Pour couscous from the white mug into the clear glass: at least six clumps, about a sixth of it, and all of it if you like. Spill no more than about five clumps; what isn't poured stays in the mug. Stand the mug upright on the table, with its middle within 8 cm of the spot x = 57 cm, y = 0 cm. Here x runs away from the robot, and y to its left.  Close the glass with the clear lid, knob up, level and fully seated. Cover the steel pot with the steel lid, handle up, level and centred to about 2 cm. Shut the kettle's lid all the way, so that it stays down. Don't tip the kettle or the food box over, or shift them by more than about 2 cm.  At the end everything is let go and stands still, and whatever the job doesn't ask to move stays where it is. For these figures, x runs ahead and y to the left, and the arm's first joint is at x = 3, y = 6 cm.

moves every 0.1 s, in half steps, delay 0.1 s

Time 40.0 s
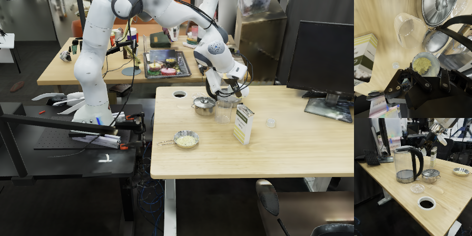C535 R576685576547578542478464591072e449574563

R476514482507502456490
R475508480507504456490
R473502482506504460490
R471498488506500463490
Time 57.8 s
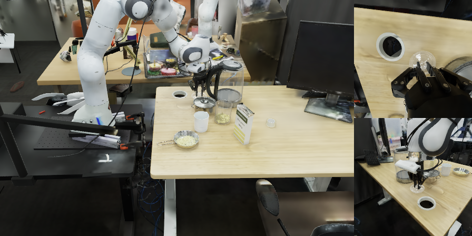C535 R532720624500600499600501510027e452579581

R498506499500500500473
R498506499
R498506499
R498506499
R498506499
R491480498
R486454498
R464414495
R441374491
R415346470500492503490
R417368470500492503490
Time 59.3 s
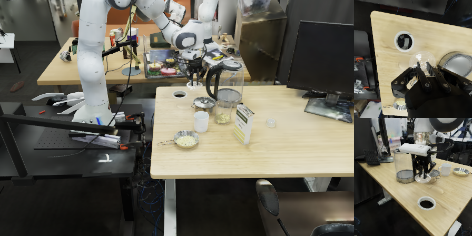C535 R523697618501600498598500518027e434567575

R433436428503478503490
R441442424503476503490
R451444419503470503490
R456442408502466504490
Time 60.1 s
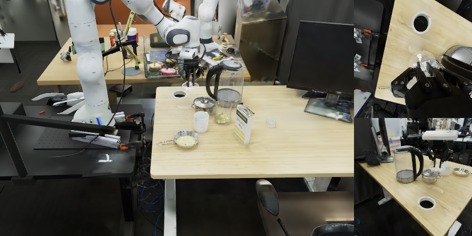C535 R518688596501600497590500543027e420561568

R506468420503464503490
R519470424503462503490
R531472426503462503490
R550476437503464503490
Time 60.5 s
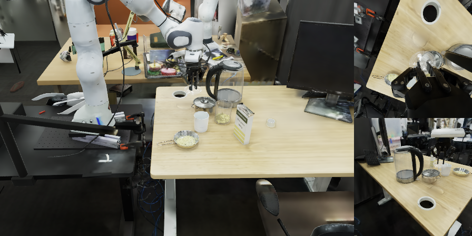C535 R522687584502600498582500558027e421561566

R565482445503466505490
R574486453503468505490
R559488469503476505490
R563490473503478505490
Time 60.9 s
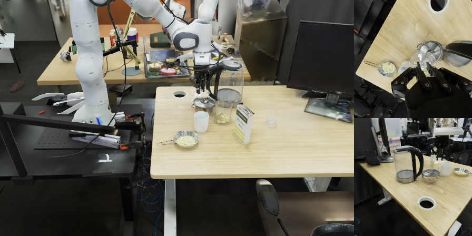C535 R532687575502600497573500569027e427563565

R568488477503478505490
R579486474503476505490
R563484480503482505490
R564484482506484505490
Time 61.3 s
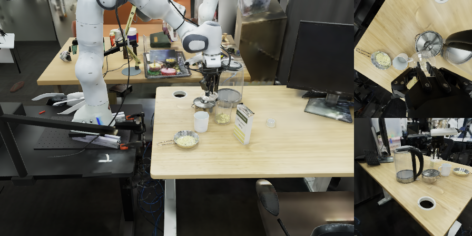C535 R543688571502600497566501575027e436566565

R560484486506484505490
R557482489506484505490
R552482492506486505490
R544482496506488505490
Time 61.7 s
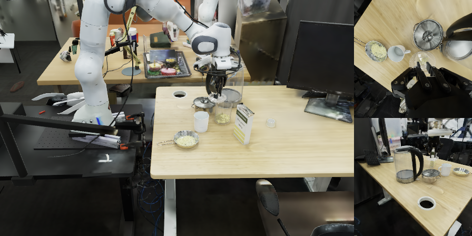C535 R552688568502600496562502579027e443570565

R528482501506492505490
R521480503507492504490
R516478503507492504490
R514476502507492504490
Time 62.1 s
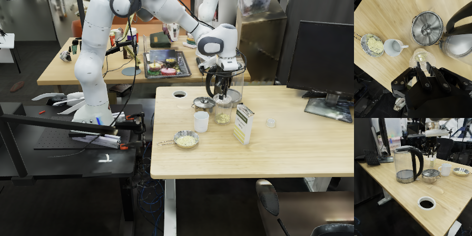C535 R557689567502600496560502580027e448573565

R513476503507494504490
R513476503507494504490
R513478503507494504490
R509478505507494504490
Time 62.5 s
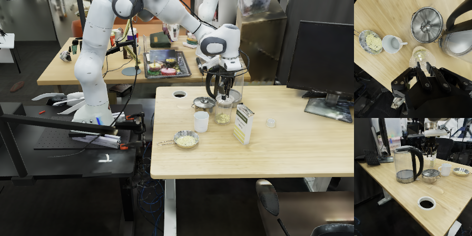C535 R560689566502600496559502581027e450574565

R503478505507494504490
R498476506507496504490
R495476506507496504490
R492474506507496504490
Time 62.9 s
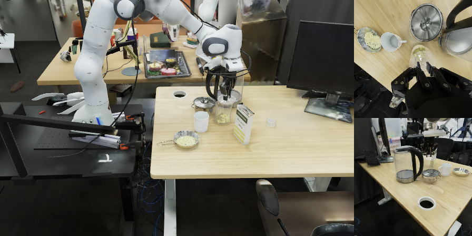C535 R562689566502600496558502581027e451575565

R492474506507496504490
R492476506506496502490
R493482505
R492488506
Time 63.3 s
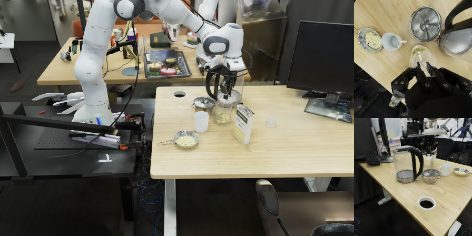C535 R562687566500600498557501582027e451575564

R492492506
R493496505
R493500502
R493502499
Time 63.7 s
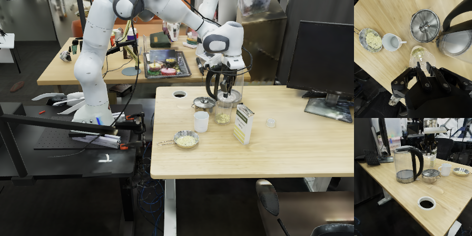C535 R561686567500600499556500583027e450575564

R494504498
R494502498
hold
hold
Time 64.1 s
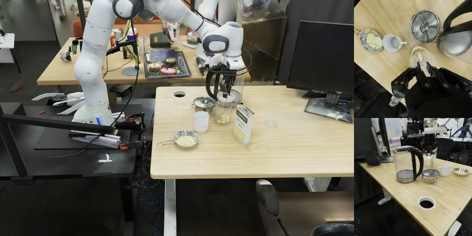C535 R560686567500600499556501583027e450574564

hold
hold
hold
R504502501
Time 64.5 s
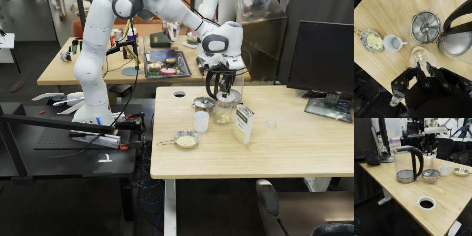C535 R560686567500600499556501583027e449574564

R504502501
R500516503
R498530506
R495540506
R498544506
R502534504
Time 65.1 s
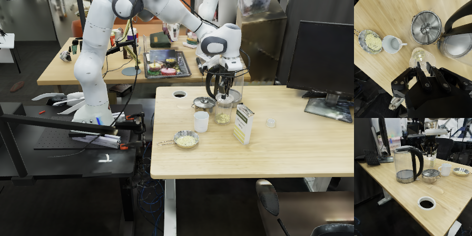C535 R558689567500600499556500583027e449574564

R506532502
R510530501
R511532502
R511526502
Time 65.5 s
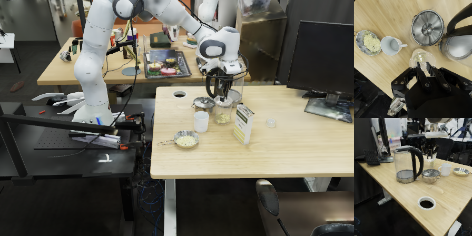C535 R558693567500600499556500583027e450575564

R511526502
R511528502
R511530502
R511528502
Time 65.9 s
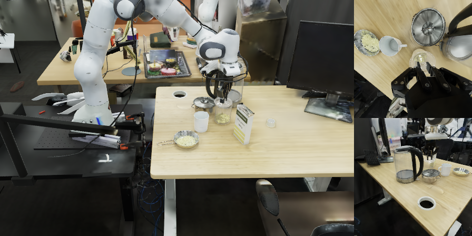C535 R558694567500600499556500583027e451575564

R511528502
R511528502
R511528502
R511528502
R509528502
R507526501
R506512502
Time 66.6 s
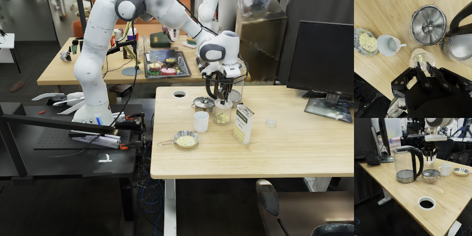C535 R559697567501600499556500583028e452576564

R500500500500500500490
hold
hold
hold
R500500500500500500515
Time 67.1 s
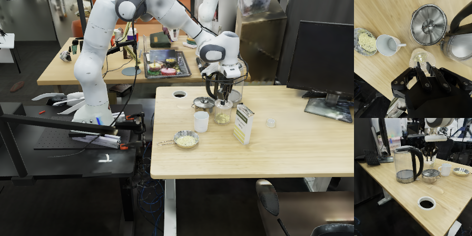C535 R559697567501600499556500583027e452576564

R500500500500500500515
R500500500500500500515
R500498500500500500508
R500494500
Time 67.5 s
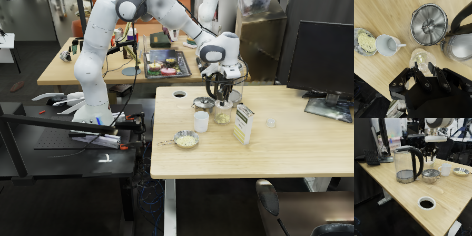C535 R559698567501600499556500583042e453576564

R500492500
R500492500
R500492500
R500492500
R500492500
R500492500
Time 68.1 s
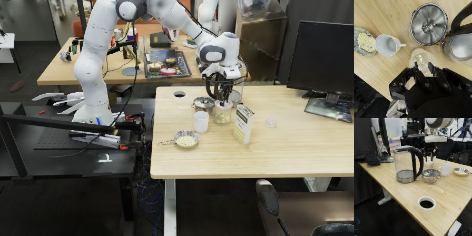C535 R559697567501600499556500583041e452576564

R500470500
R497450500
R496418499500500503540
R492394501500500503540
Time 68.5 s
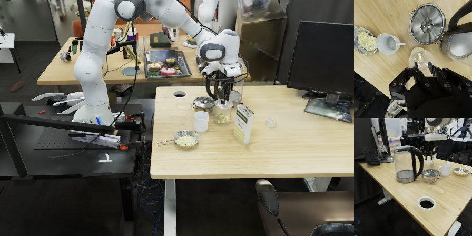C535 R560690568503600499556499583048e449574564

R490374499500500503540
R490366499499500504536
R489386498499500504527
R490412496499500504518
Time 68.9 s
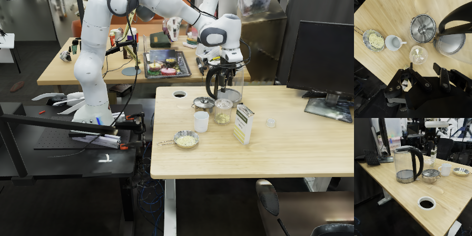C535 R560673568504600500556498583079e444571564

R491452498500500506509
R493484496499500507500
R494502498499500507500
R495508496
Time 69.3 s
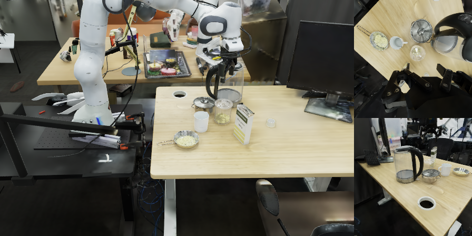C535 R559666568503600500556498583088e441569564

R497508497
R498508496
R500506497
R503504497
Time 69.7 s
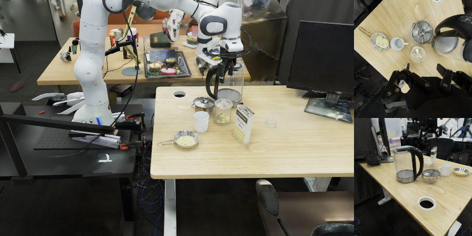C535 R558666568501600500556499583088e441569564

R505504497
R505502497
R503500497
hold
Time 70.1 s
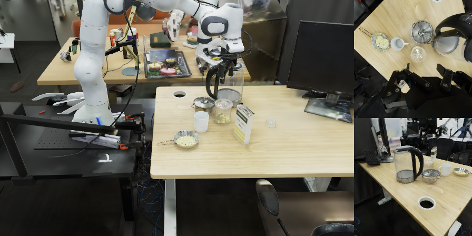C535 R559667568501600500556500583088e442569564

hold
hold
hold
hold
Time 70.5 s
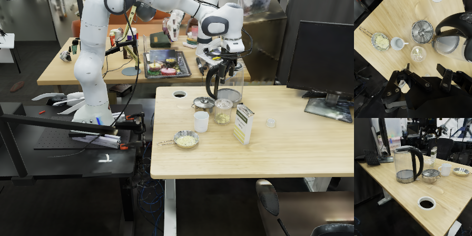C535 R559667568501600499556500583088e442570564

hold
hold
hold
hold
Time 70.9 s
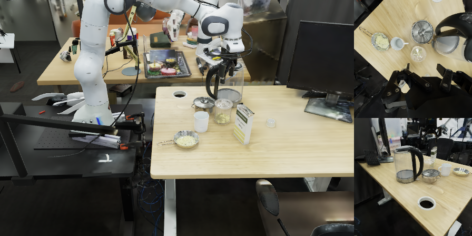C535 R559667568501600499556500583088e442570564

hold
hold
hold
hold
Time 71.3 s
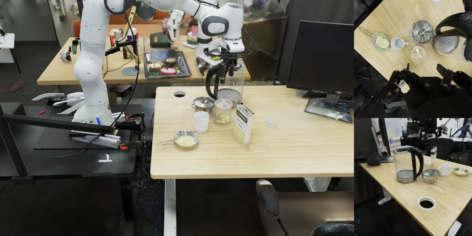C535 R559667568501600499556500583088e442570564

done
